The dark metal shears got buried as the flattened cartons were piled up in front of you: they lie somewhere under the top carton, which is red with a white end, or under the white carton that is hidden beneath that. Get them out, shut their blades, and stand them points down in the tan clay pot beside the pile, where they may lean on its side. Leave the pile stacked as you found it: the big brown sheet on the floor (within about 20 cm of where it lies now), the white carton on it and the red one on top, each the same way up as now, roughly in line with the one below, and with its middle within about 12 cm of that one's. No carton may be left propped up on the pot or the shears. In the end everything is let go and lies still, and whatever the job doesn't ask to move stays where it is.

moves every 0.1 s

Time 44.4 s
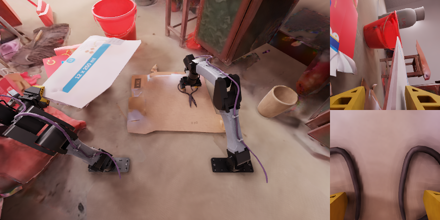C560 R538689401498598520599499516076 L357629353515508599520402504037

R495499508506500503500
R495501507506500502500
R495503508506500502500
R495502508506500502500
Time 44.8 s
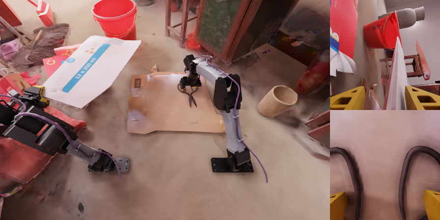C560 R538689401498598521599499516076 L357629353515508599520402504037

R495502508506500502500
R495502508506500502500
R495502508505500502500
R495502508505500502500
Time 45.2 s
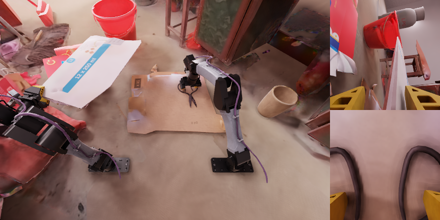C560 R538689401498598521599499516076 L357629353515508599520402505037

R495502508505500502500
R495502508505500502500
R495502508505500502500
R495502507505500502500
R495502508505500502500
R495502508505500502500
R495502508505500502500
R495502508505500502500
R495502508505500502462
R495502507505500502462
R500502506504501501480
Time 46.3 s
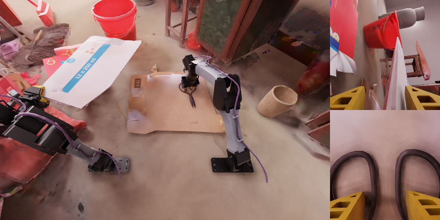C560 R536689403496597524599500517039 L357629353515508599519402505037

R503501503
R502501503
R502501502
R502501502
R502501502
R502499505
R502497507
R501497509
R500497511
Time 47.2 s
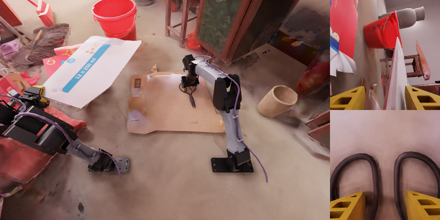C560 R535688404496597525599500516038 L357629353515508599519402505037

R500500510
R500502506
R501502503
R502502501
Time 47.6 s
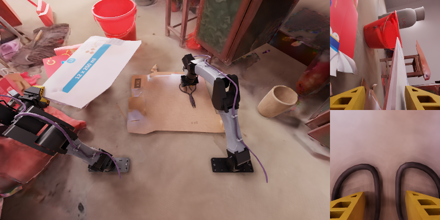C560 R535689406496596526599500516038 L357629353515508599519402505037

R502502501
R502502501
R502502501
R502501501
R503502500
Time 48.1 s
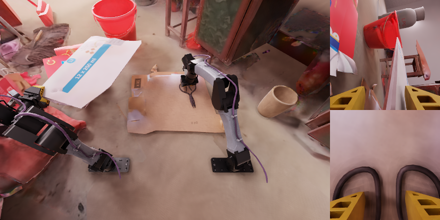C560 R535689406496596527599500516038 L357629353515508599519402505037

R503502498
R503502498
R503501498
R503501498
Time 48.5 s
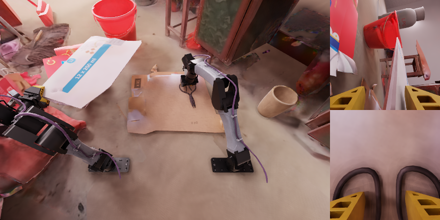C560 R535689407496596527599500516038 L357629353515508599519402505037

R502501498
R502501498
R501501498
R500501498
R500501498
R500501498
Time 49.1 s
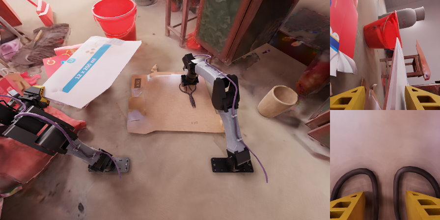C560 R535689407496596527599500516038 L357629353515508599519402505037

R500501498500500500463
R500501498500500500463
R500501498500500499486
R500501498500500499487
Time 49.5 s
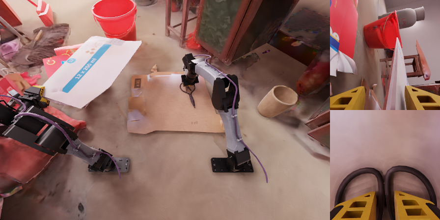C560 R535689407495596526599500516015 L357629353515508599519402505037

R500501498500500499487
R500501499500500500487
R500501498
R500501498
R500501498
R500501498
R502487493502502500490
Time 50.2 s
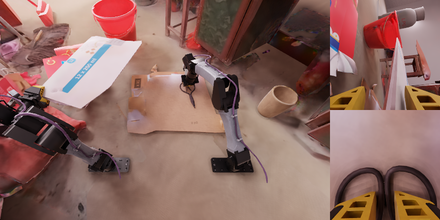C560 R535689407495596527599501516015 L357629353515508599519402505037

R504473488505504501490
R504467487506505501490
R510455489508507502490
R514443497512507502490
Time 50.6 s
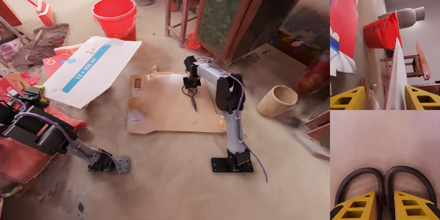C560 R539688399498597525599499511015 L357629353515508599519402505037

R518432500516508503490
R513433508517506504490
R517431512519507504490
R521433514520507503490
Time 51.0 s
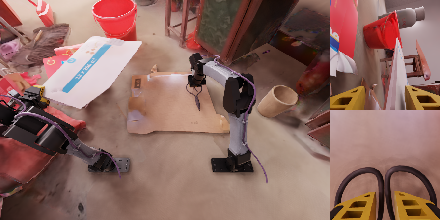C560 R545678396500595530600498506015 L357629353515508599519402505037

R526434510520507503490
R519440511519506503490
R520436513520506503490 L510500507500503500490
R520434513521506503490 L519500514500506500490
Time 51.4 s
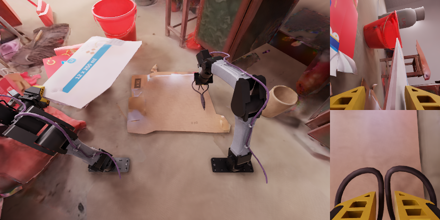C560 R553670395503593536600497500015 L357629354516508598520402504037

R525432510521506502490 L527500519500509500490
R521437511520505502490 L524500516500508500490
R522435511520505502490 L526500516500509500490
R522434510521505502490 L530500518500510500490
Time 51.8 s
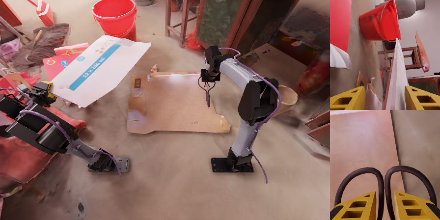C560 R561662394506590542600497493015 L365629360525508597520402503037

R526433508521505501490 L537500522500512500490
R521437509520504501490 L531500518499510499490
R522435509521504500490 L531500515499510499490
R524434508521504500490 L532500515499510499490
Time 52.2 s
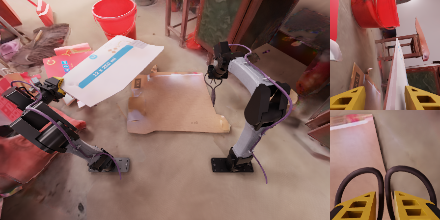C560 R569653394509587548599498487015 L375630366536508593520402501037

R528432506521505499490 L537499518500511500490
R523436507520503499490 L532498514500510500490
R524434505520503499490 L532498512500510500490
R524433504520503499490 L533498511500510500490
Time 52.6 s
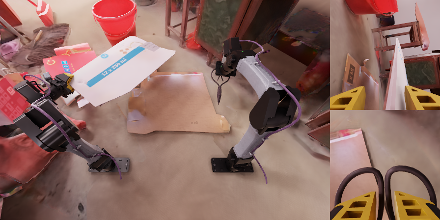C560 R577645393512584553598498481015 L385630372546508588520402498037

R529429503521504498490 L539498513500511500490
R522433503520503498490 L534498511500510499490
R522430503521502498490 L533499512500509500490
R524426502522502498490 L532499513500509500490
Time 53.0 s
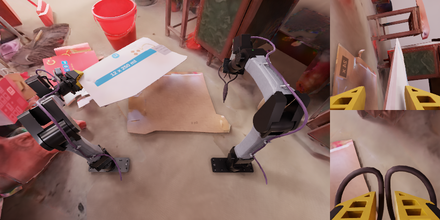C560 R585639392516580557597498475015 L396630376556508582520402496037

R529421502523504498490 L536500517500510500490
R521426503522502498490 L527499513500508500490
R510432504520500498490 L515499509500504499490
R512432502520500497490 L514499513500504500490
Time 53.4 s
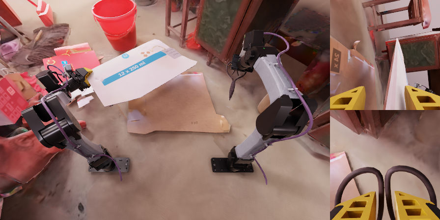C560 R593632391520577561595499469015 L405630380564508577519402495037

R521426501522501497490 L520500521501505500490
R518429500521501497490 L518500519501505500490
R522423498523502497490 L524501520501506500490
R512428500521499497490 L515498514501504500490
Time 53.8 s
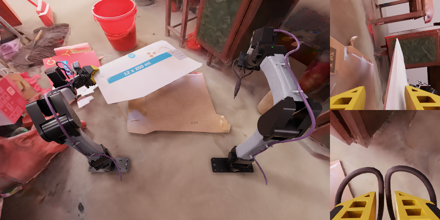C560 R600627391524573563593500465015 L412632385569509572518402495037

R519428499522500496490 L518497521502504501490
R528429497523501495490 L523498526502506500490
R535428495524503493490 L530500531502508500490
R523431498523501493490 L521500522501505500490
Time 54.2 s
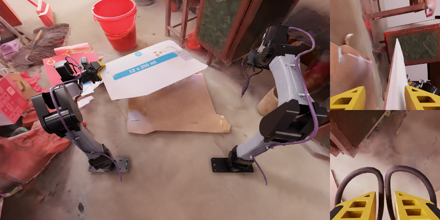C560 R611622388530570565591499458015 L420633393574509566518402493037

R510436502522498494490 L511498513
R514440502522498493490 L513497514502502500490
R526441500523500491490 L519499522502504500490
R537440497525502490490 L528501530502507500490
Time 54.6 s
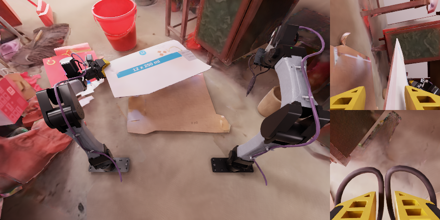C560 R618619387534566567589499455015 L424634399577509563517402492037

R529441498523501490490 L525502523501506500490
R527439499524500489490 L526503519501505500490
R528437500524500488490 L527504518501505500490
R534437498525501487490 L531506522501505500490
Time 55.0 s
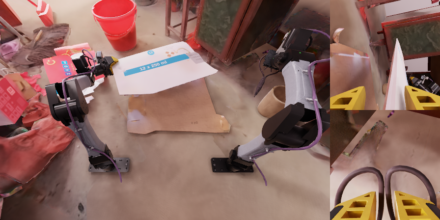C560 R630618385541561568586499449015 L434636405582509556517402491037

R528437499523500487490 L526506518501504500490
R528436499524500486490 L529507516501505500490
R528434499524500485490 L529506516502505500490
R533434498525501484490 L533506520503505500490
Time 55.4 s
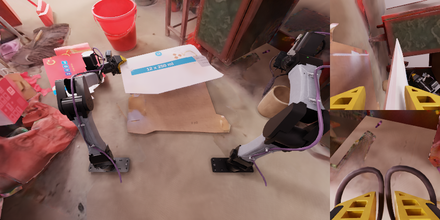C560 R642617382548555568582498443015 L443639410586509550516402490037

R527434498523500485490 L527505515502504500490
R528433498523500484490 L529506514501504500490
R529434500523500484490 L530506516502504500490
R533436499522500483490 L532507519502505499490
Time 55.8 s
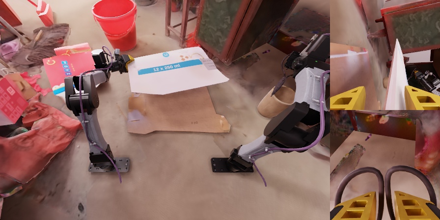C560 R654613379556546569578499438015 L453642415589509545516402488037

R528441500520500484490 L527508515501504499490
R524445503518499484490 L525508512500503499490
R520450507517498485490 L520504511501502500490
R519454507516498486490 L517501512502502500490
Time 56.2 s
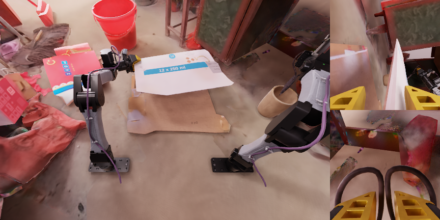C560 R663609377561538569575499434015 L462645418591509540515402487037

R517454505515498487490 L515502511
R513453505514498487490 L513505508500501500490
R510452506514497487490 L511507506499501499490
R508451506514497486490 L510507506
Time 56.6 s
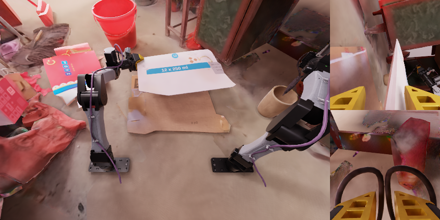C560 R668610377564536568573500432015 L465645420592508537514402485037

R508450506514497486490 L509506506498501499490
R508450505514497486490 L510503506
R508451505513497486490 L510502506
R505452506513497487490 L508502504
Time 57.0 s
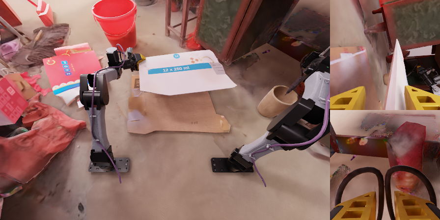C560 R671609376565534568572500431015 L468646421593508536514402485037

R502452506512497487490 L505503503
R500451507512496487490 L503503503
R499451506512496487490 L501503503
R499451506512496487490 L501503503
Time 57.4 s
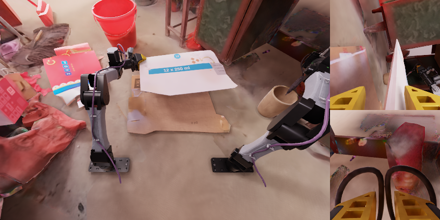C560 R671609376565533568572500431015 L469646421593508536514402485036

R499452506512496488490 L501503503
R499454505511497488490 L501503503
R499458504510498490490 L501501502
R500464502509499491490 L502499501
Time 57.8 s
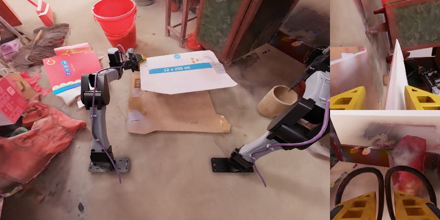C560 R671602378565525571574499433015 L469648422593508537514402488036

R499474501506499494490 L501497500
R499485499504500497490 L501497500
R499492498 L500497500
R499496498 L500497500
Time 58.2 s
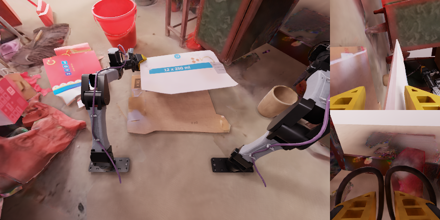C560 R672598379566519573574499433015 L469647422593508537514402488036

R499498498 L500498500
R499498498
R499498498
R499498498
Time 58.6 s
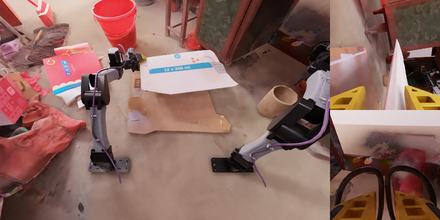C560 R672598379566519573574499433015 L469647422593508537514402487036

R499498498
R499498498
R499498498
R499498498
R499499498
hold
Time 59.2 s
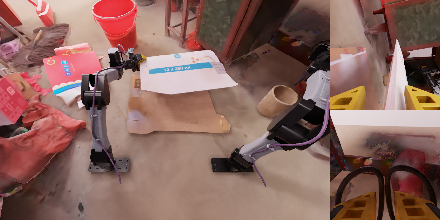C560 R671597378566518573574499433015 L469647422593508537514402487036

hold
R500503500
R500503501
R500503500
R498518498500500500490
R496532496501500499490
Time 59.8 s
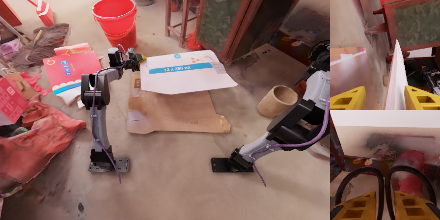C560 R671596378566518573574499433015 L469647422593508537514402487036

R494545494502500498490
R495548494503500498490
R497533497504500497490
R496526496506500495490
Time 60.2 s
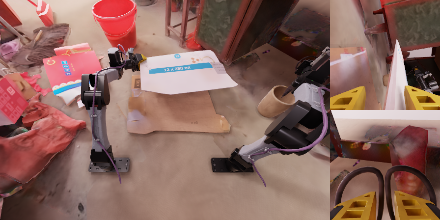C560 R669615375566520573574499433015 L469647422593508537514402487036

R494523494507500493490
R494519494506500494490
R494521493506500495490 L498514502505503501490
R493521493506500495490 L497528505509505501490
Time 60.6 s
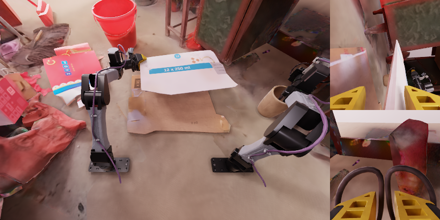C560 R667623373566515573574499433015 L469648423593507536514402485036

R491525490506500495490 L496542507513507501490
R491525490505500496490 L496550506513508500490
R492517491505500496490 L496543503513508500490
R492514491505500495490 L494530501513507501490
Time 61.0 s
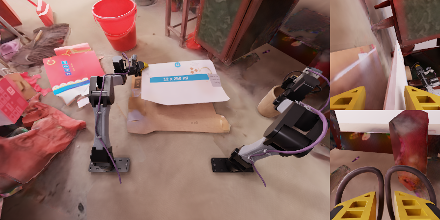C560 R664632370566513574574499433015 L470664425595505530512404476036

R492514491505500495490 L493517501512505502490
R492516491504500496490 L492511501511504502490
R494512494503500497490 L492508501508502501490
R495510495503500497490 L492514500504501501490
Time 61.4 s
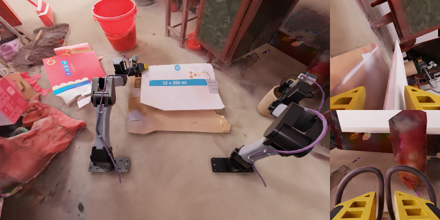C560 R662635368567508574574499433015 L470666425596503527513407465036

R496512495502500498490 L493518499502500502490
R495517495 L493518500
R495519495 L493518500
R496520495500500500490 L493520500
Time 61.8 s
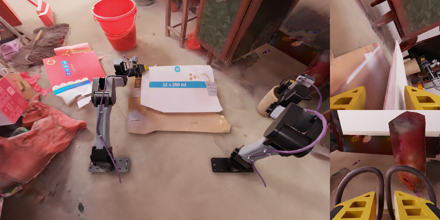C560 R661635366567505574574499433015 L470668425596503527514409461036

R496521496 L493521500497500502490
R496522496 L493521500498500502490
R497521497 L493517500497500501490
R498521498 L493515500496499501490
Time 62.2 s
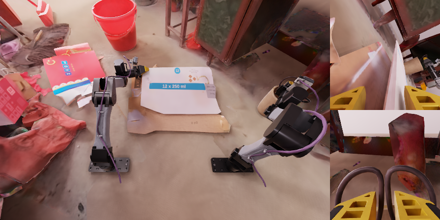C560 R660636365567502574574499433015 L470670425596503527515410458036

R499520499 L493514500495499500490
R499521499498500502490 L493514500495499500490
R499522499497500502490 L493514500495499500490
R499522500497500503490 L493514500495499500490
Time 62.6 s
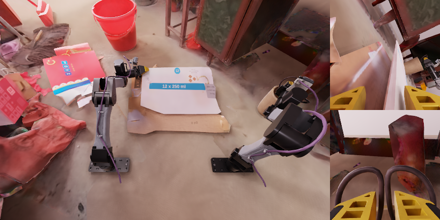C560 R660637365567502574574499433015 L470671425596504527515410459036

R500521500497500503490 L493513500495500501490
R500514501498500502490 L494510499496500501490
R500506500 L497506499
L499503499
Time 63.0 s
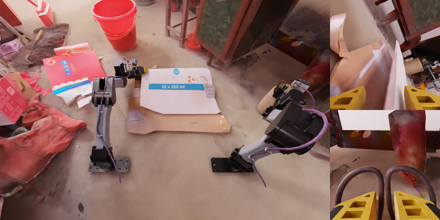C560 R660641365567505574574499433015 L468673425596505527515409462036

L499503499
L499503499
L499503499
L499503499
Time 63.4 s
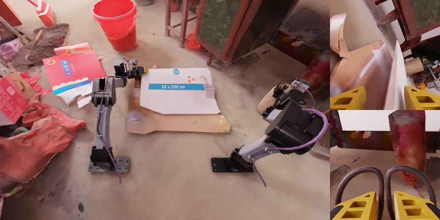C560 R660641365567504574574499433015 L468673425596505527516409461036

L499503499
L499502499
L499502499
L499502499
L499502499
R500501500500500500519 L499502499498500499524
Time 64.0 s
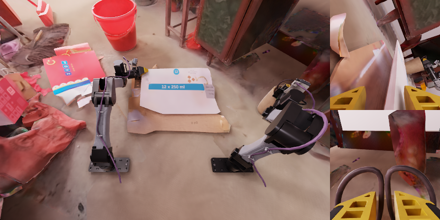C560 R660641365567504574574499433015 L468673425596505527516409461036

R500501500500500500519 L500502499498500499524
R500501500500500500516 L500502499498500499521
R500504500 L500506502
R500504500 L500507503499497500500
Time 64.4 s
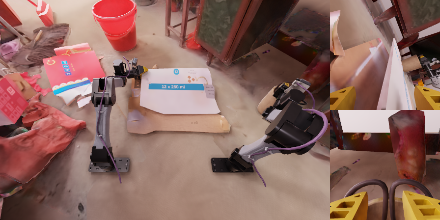C560 R660640365567503574574499433032 L468672424597504524514409461057

R500504500 L500506503499497500500
R500504500 L500506502
R500504500 L500506502
R492503491 L487502506
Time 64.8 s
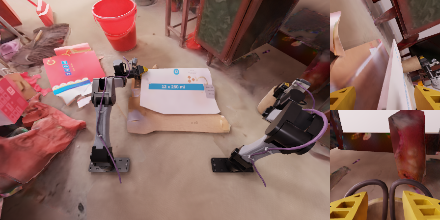C560 R659640365567503574574499433032 L468672424597504525514409462057

R483501482498500502500 L473497510
R481498479 L468495512
R480483478495500504500 L459489513498495501500
R482472480492500507500 L459481511497494501500
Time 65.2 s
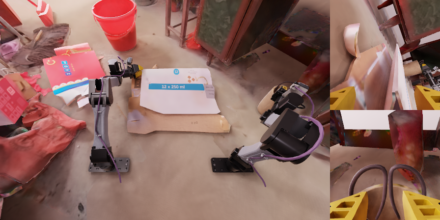C560 R654639359567506574574499433032 L458672428595505530516407465058

R483469481490500509500 L467476509498494501500
R485465483488500511500 L474469508497491502500
R486469485485500514500 L476462507496488502500
R486477485483500515500 L478458506496486502500
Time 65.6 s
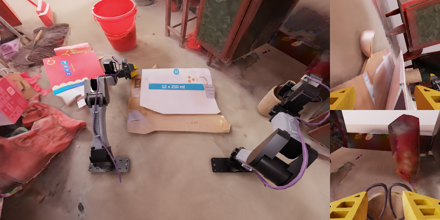C560 R651624355566515573574499433032 L450673429592509538519405477058

R488491487486500512500 L477449506496483502500
R490504489489500509500 L477440507497481503500
R492511492492500507500 L475433504498479503500
R494504494495500504500 L474427502500478503500
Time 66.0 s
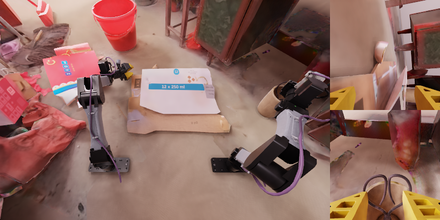C560 R649625353564528571574499433032 L441672429581519555524403497058

R496495495 L482431502504485502500
R496491496 L481431501505485502500
R497488497 L480435499503483502500
R498486498502500498500 L475437493501480502500
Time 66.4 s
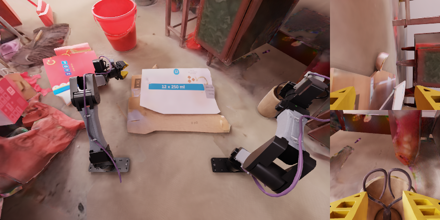C560 R648626352564530571574499433032 L434667428569526567525404511058

R499489499 L471432492502478502500
R500495500 L468431489503477502500
L468435485504476502500
L468440482503476502500
